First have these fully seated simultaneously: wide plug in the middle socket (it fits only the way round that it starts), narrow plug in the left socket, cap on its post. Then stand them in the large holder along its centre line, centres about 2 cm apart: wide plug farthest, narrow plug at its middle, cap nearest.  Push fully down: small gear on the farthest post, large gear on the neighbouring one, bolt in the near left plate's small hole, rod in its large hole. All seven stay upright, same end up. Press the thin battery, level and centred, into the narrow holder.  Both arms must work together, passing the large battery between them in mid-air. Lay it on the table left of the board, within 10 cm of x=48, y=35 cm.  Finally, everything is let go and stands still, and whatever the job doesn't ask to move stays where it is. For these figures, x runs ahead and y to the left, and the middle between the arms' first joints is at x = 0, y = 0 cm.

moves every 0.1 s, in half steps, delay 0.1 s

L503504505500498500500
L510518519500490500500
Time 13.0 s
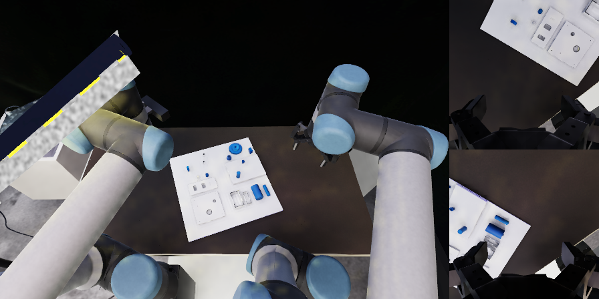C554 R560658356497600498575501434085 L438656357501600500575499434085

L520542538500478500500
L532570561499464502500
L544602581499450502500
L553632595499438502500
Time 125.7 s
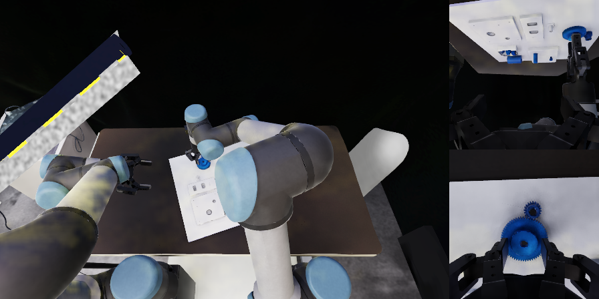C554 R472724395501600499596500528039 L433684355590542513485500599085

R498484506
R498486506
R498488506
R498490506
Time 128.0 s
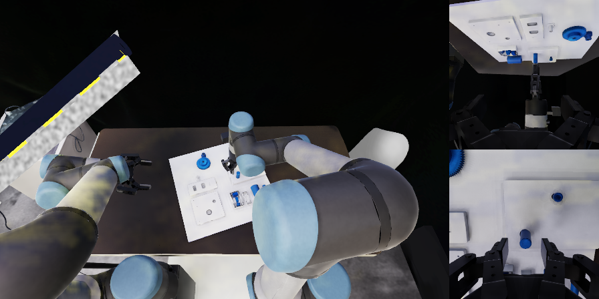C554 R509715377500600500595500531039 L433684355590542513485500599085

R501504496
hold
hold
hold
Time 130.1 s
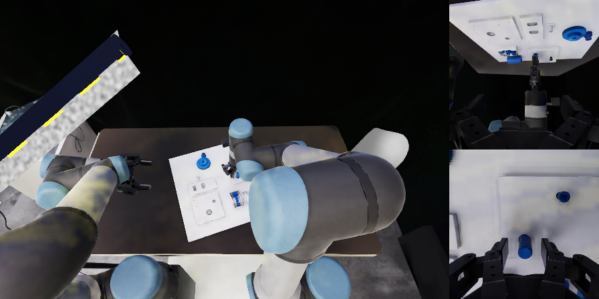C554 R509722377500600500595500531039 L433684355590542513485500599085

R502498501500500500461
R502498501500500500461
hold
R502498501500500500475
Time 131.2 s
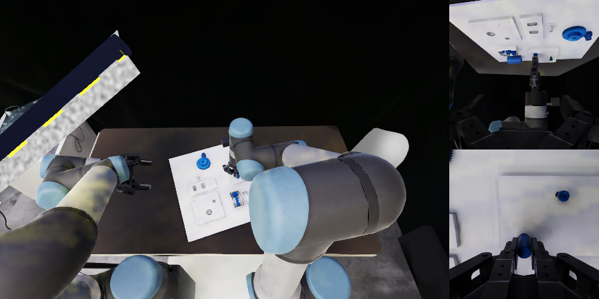C554 R509722377500600499595500531014 L433684355590542513485500599085

R499486502
R499486502
R499482502
R499480502
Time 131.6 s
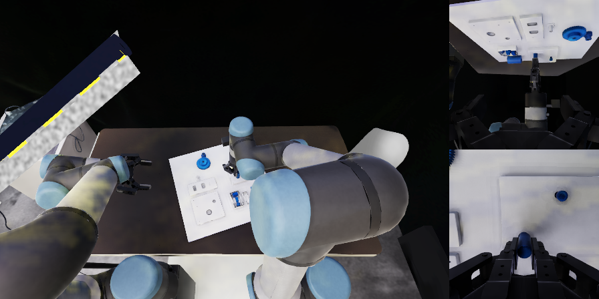C554 R509720377500600499595500531014 L433684355590542513485500599085

R499484502
R499488502
R500492500
R500496500
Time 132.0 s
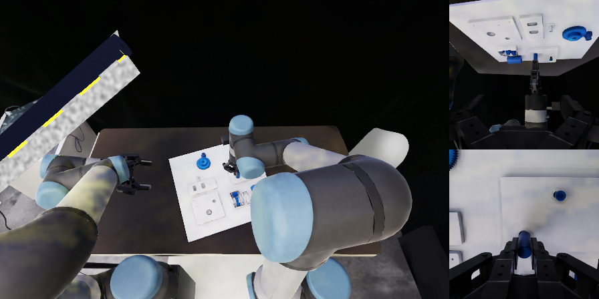C554 R509718377500600499595500531014 L433684355590542513485500599085

hold
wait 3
R477500481
R423500430
R363502358
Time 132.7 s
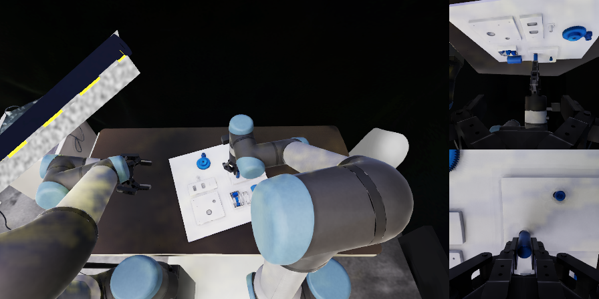C554 R508718376500600500595500531014 L433684355590542513485500599085

R320504288
R349504313
R359506295
R397506324
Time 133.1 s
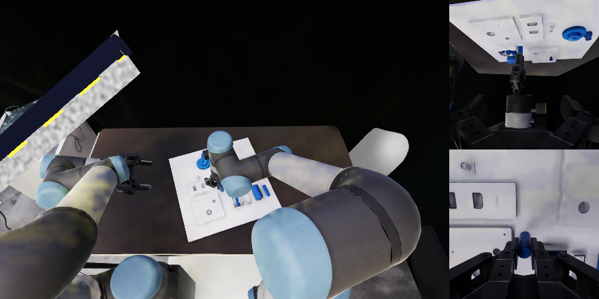C554 R490718358500600500595500531014 L433684355590542513485500599085

R429506370
R458504413
R477504449
R489504473
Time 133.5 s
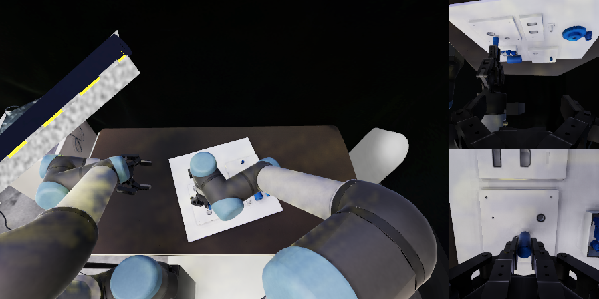C554 R480718340500600500595500531014 L433684355590542513485500599085

R496504483
R498504490
R501502493
R501502496
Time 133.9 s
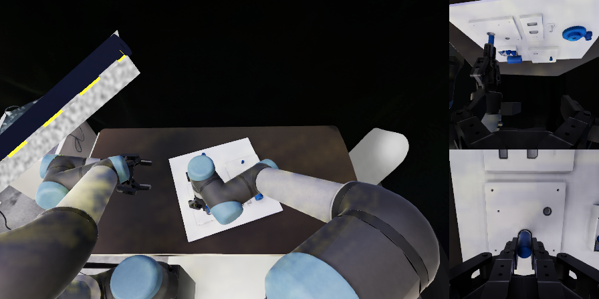C554 R479718339500600500595500531014 L433684355590542513485500599085

hold
hold
hold
hold
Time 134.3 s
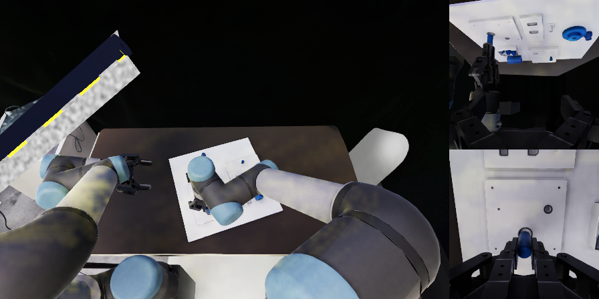C554 R479719338500600500595500531014 L433684355590542513485500599085

hold
R500504503
R500506503
R500506503
R502506501
R502506501
R503506500
R501506498
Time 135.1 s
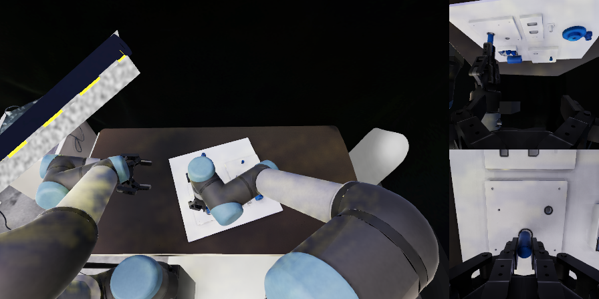C554 R479719338500600500595500531014 L433684355590542513485500599085

R501506498
R500506500
R500504500
hold
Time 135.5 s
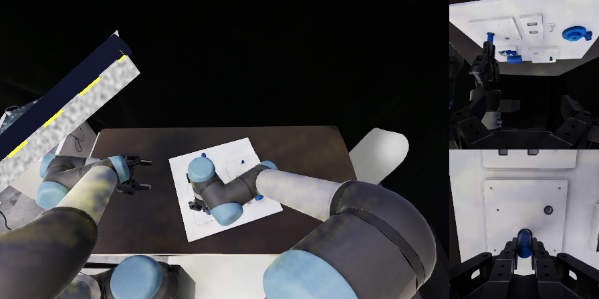C554 R479720338500600500595500531014 L433684355590542513485500599085

R500502500
hold
R500502500
hold
R500502500
hold
R500502500
R500504500
hold
R500504500
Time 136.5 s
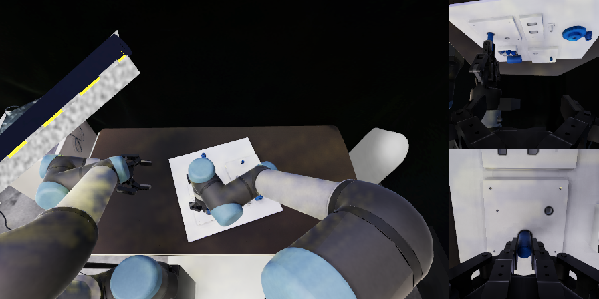C554 R479721338500600500595500531014 L433684355590542513485500599085

R500504500
R500504500
R500504500
R500504500
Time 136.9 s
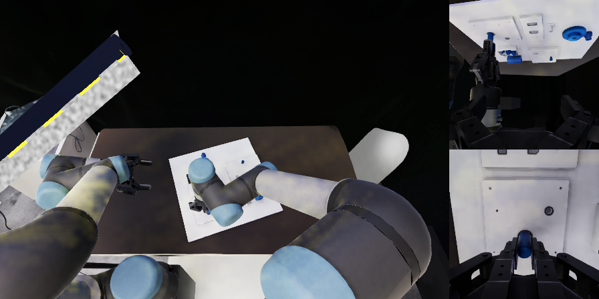C554 R479721338500600500595500531014 L433684355590542513485500599085

R500506500
R500504500
R500504500
R500504500
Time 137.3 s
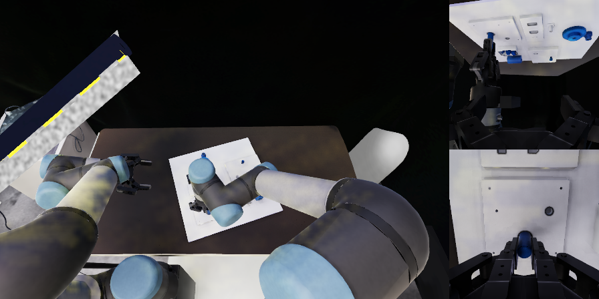C554 R479722338500600500595500531014 L433684355590542513485500599085

hold
hold
hold
R500500500500500500514
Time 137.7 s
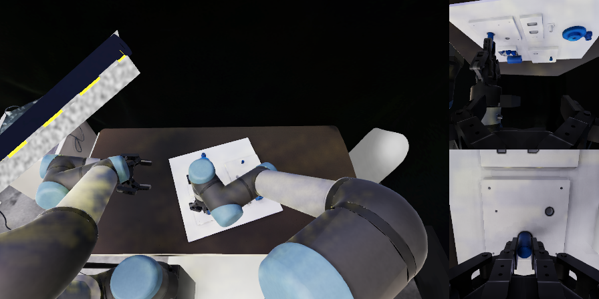C554 R479722338500600500595500531014 L433684355590542513485500599085

R500500500500500500510
R500500500500500500510
R500500500500500500510
R500492500
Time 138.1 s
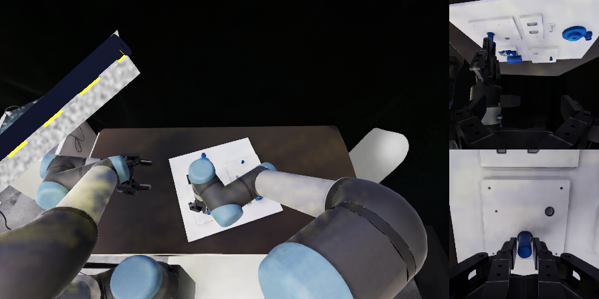C554 R479722338500600500595500531023 L433684355590542513485500599085

R500484500
R500476500
R499472502
R497468503
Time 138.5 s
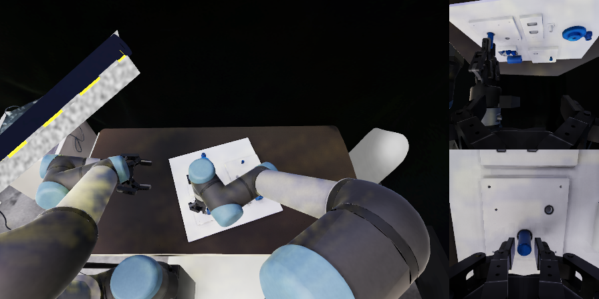C554 R480721338501600499595500531024 L433684355590542513485500599085

R497466503
R497462503
R497464503
R497472503
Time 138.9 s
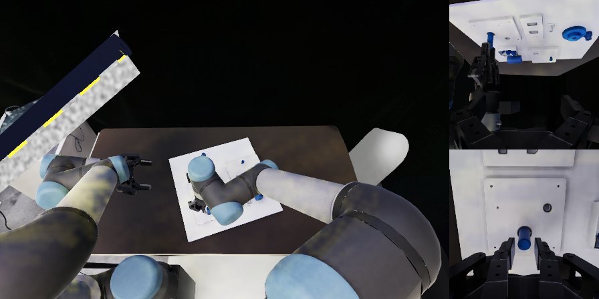C554 R480718338501600499595500531024 L433684355590542513485500599085

R496480505
R496486505
R496490505
R496490505
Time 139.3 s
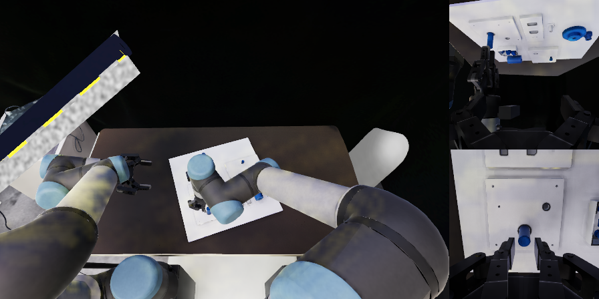C554 R480716338501600499595500531024 L433684355590542513485500599085

R497492503
R497494503
hold
hold
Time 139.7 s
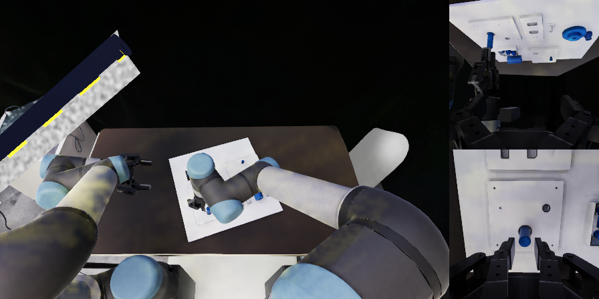C554 R479715338500600500595500531024 L433684355590542513485500599085

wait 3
R508504525
R534506594
R577514685
R634522770
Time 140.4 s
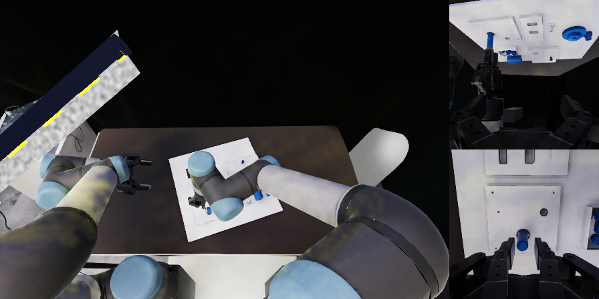C554 R480715342500600500595500531024 L433684355590542513485500599085

R622520734
R600518673
R632524685
R661528691
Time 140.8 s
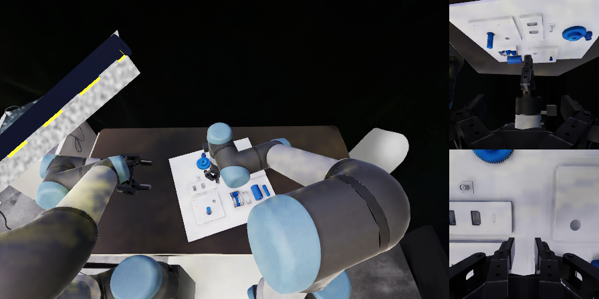C554 R493717369500600500595500531024 L433684355590542513485500599085

R638526659
R631524636
R590518586
R557512553
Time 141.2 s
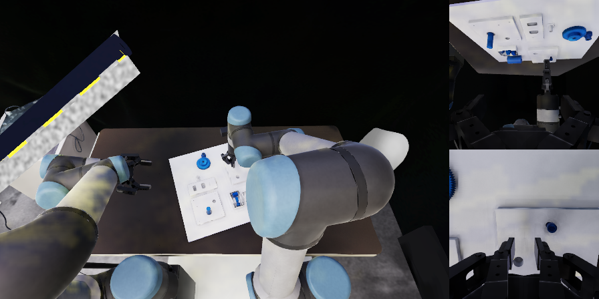C554 R511720390500600500595500531024 L433684355590542513485500599085

R534508528
R517506514
R509504508
R506504502
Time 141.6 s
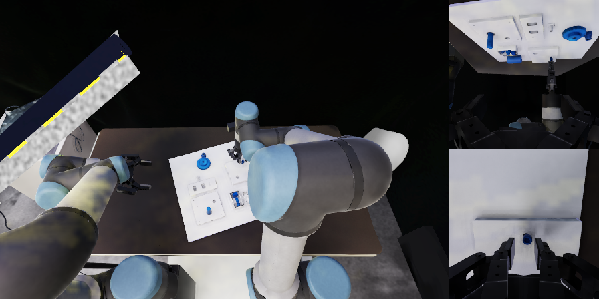C554 R514720393500600500595500531024 L433684355590542513485500599085

R504504501
R503504500
hold
hold
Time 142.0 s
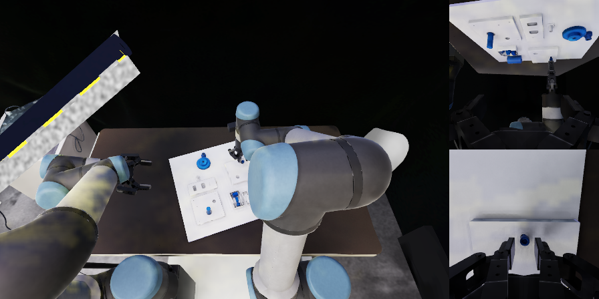C554 R515721394500600500595500531024 L433684355590542513485500599085

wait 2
R498506499
R499520502
R499526502
R499524502
R498518499
R498512499
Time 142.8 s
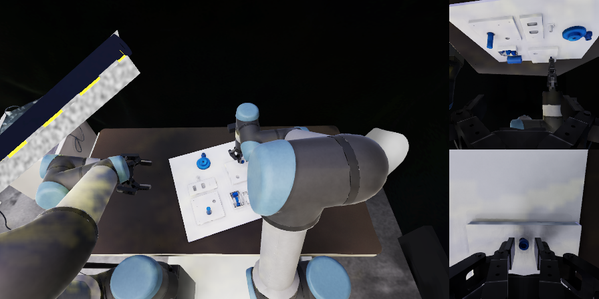C554 R515723394500600500595500531024 L433684355590542513485500599085

R500506497
R500504497
hold
hold
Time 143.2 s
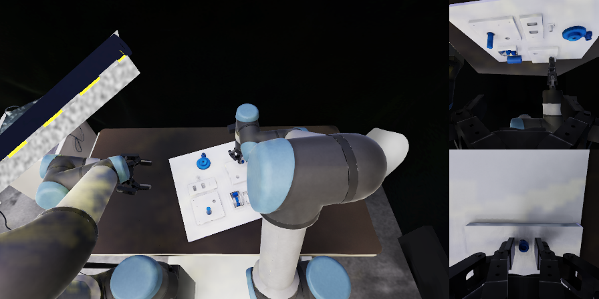C554 R515724394500600500595500531024 L433684355590542513485500599085

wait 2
R498500499500500500476
R500500500500500500476
R499498502502500501476
hold
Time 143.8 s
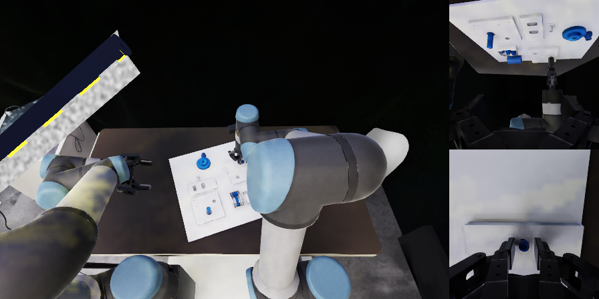C554 R515724394500600500595500531018 L433684355590542513485500599085

R499498502500500500489
R500498500500500500489
R500496500500500500489
R500492500
R500488500
R500486500
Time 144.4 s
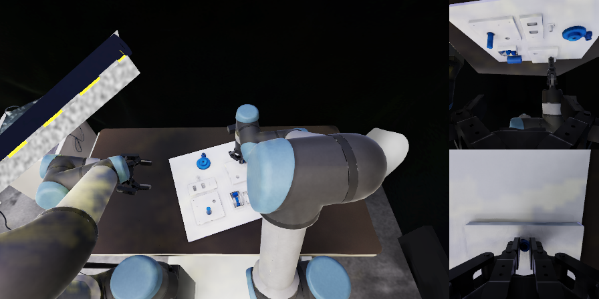C554 R515724394500600500595500531011 L433684355590542513485500599085

R499484502
R500482503
R500478503
R500474503
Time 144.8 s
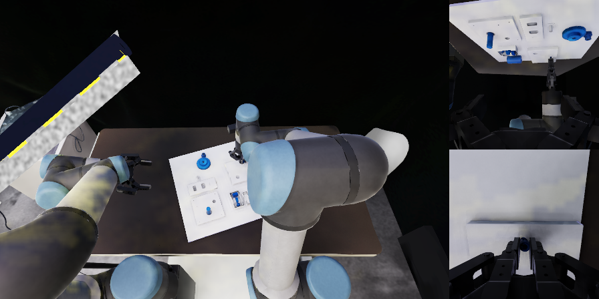C554 R515723394500600499595500531011 L433684355590542513485500599085

R500478503
R499482504
R499488504
R499490504
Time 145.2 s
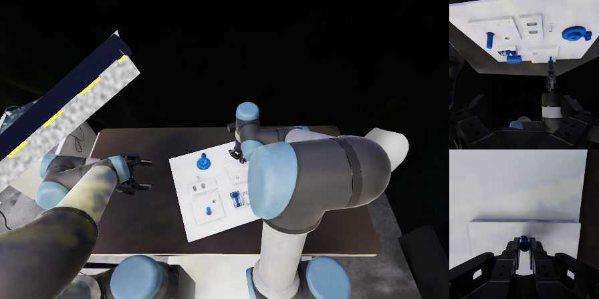C554 R515721394500600499595500531011 L433684355590542513485500599085

R499492504
R499492504
R499492504
R499494504
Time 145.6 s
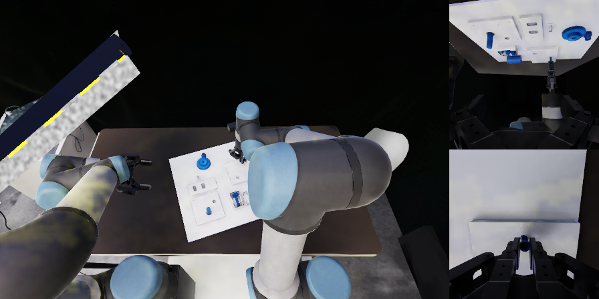C554 R515720394500600499595500531011 L433684355590542513485500599085

R500496503
hold
hold
hold
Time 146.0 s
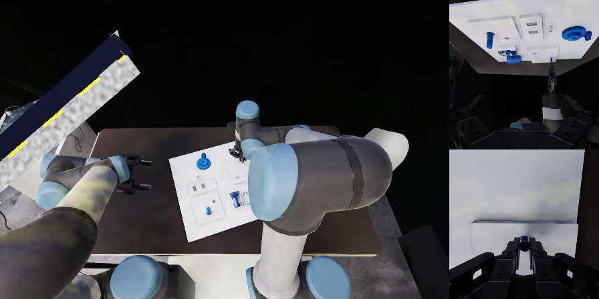C554 R515720394500600500595500531011 L433684355590542513485500599085

hold
R475502477
R418500415
R355500333
R366500343
R344502285
R386504331
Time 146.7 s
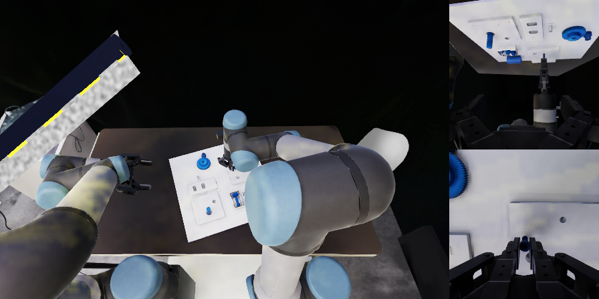C554 R502719381500600500595500531011 L433684355590542513485500599085

R387506305
R410506325
R436506365
R462506408
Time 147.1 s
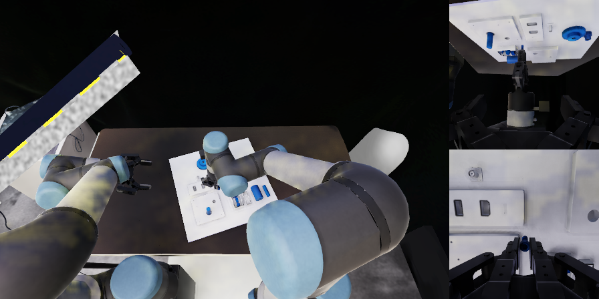C554 R488719359500600500595500531011 L433684355590542513485500599085

R481504448
R492504472
R497504485
R499504492
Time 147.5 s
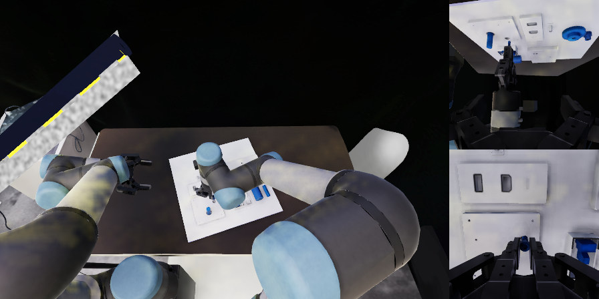C554 R484720351500600500595500531011 L433684355590542513485500599085

R500504494
hold
hold
hold
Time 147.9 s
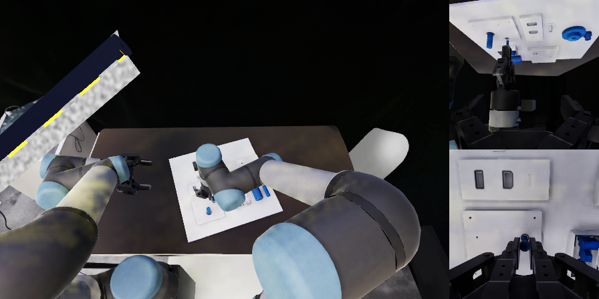C554 R484720350500600500595500531011 L433684355590542513485500599085

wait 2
R501504498
R501510498
R501510498
R501508498
R501506498
R501506498
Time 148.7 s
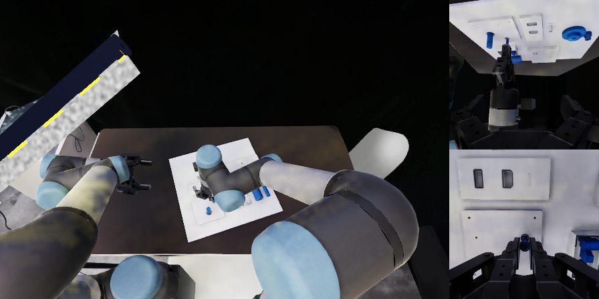C554 R484721350500600500595500531011 L433684355590542513485500599085

R501504498
R501504498
R501504498
R500504500
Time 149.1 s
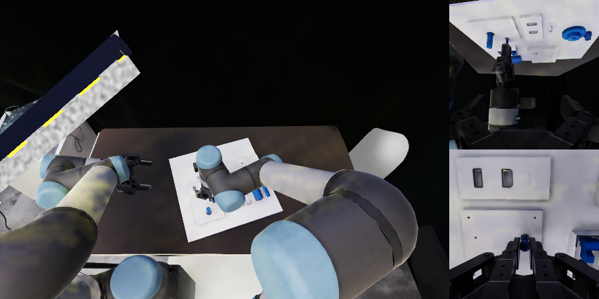C554 R484721350500600500595500531011 L433684355590542513485500599085

hold
R500504500
hold
hold
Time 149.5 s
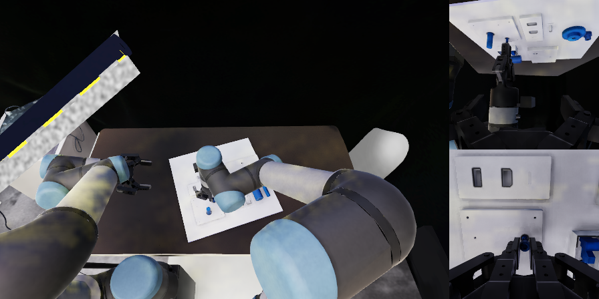C554 R484722350500600500595500531011 L433684355590542513485500599085

R500502500
hold
R500502500
hold
R500502500
R500502500
R500504500
R500504500
R500506500
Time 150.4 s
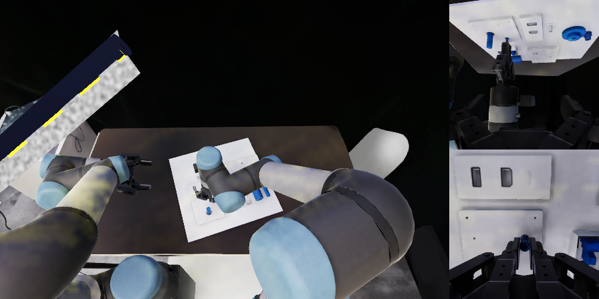C554 R484723350500600500595500531011 L433684355590542513485500599085

R500506500
R500506500
R500506500
R500504500
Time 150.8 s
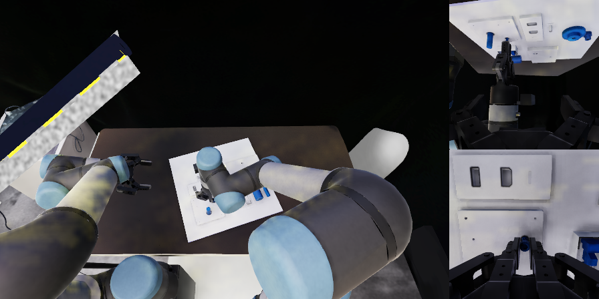C554 R484723350500600500595500531011 L433684355590542513485500599085

R500504500
hold
R500504500
hold
hold
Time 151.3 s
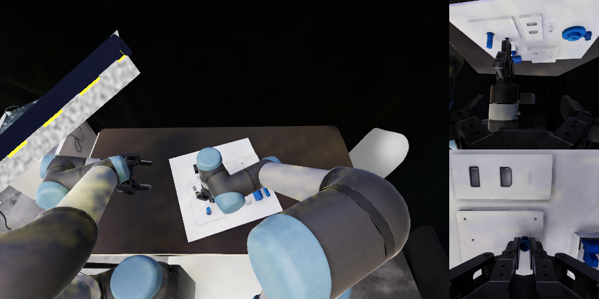C554 R484724350500600500595500531011 L433684355590542513485500599085

R500500500500500500532
R500500500500500500532
R500500500500500500532
R500500500500500500532
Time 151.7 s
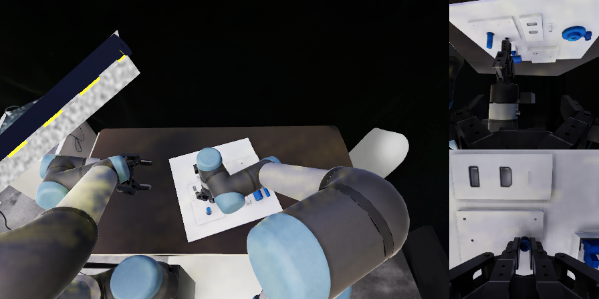C554 R484724350500600500595500531022 L433684355590542513485500599085

R500492500500500500522
R500484500500500500507
R500476500
R499470502
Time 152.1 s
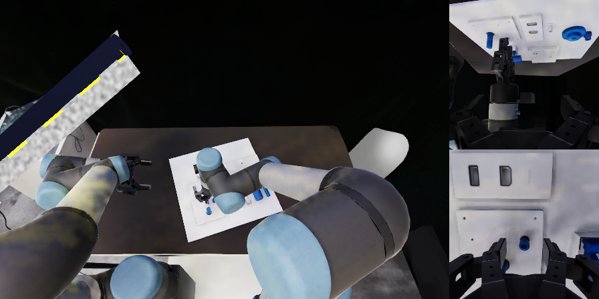C554 R484724349500600500595500531043 L433684355590542513485500599085

R497474503
R497478503
R498484506
R498488506
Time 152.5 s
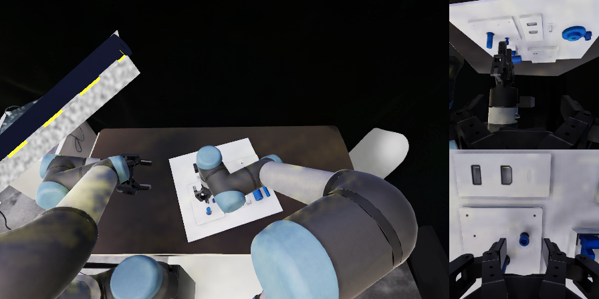C554 R484722349500600499595500531043 L433684355590542513485500599085

R498492506
R496492505
R497494503
R497494503
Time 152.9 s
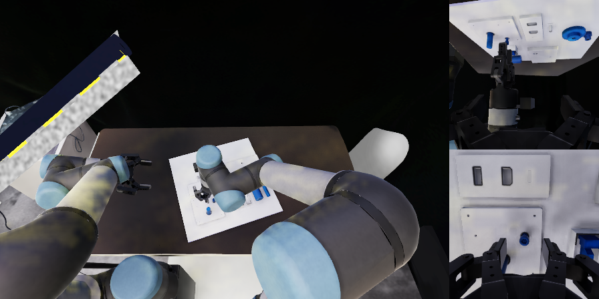C554 R484721349500600499595500531043 L433684355590542513485500599085

hold
hold
hold
hold
